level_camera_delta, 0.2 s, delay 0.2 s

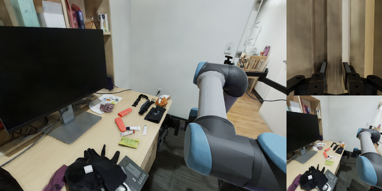R 162 648 842, -96 0 29, 0 -100 1, 21. Camera 533, 3 46 89, 100 -6 0

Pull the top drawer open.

R533501483500500500480
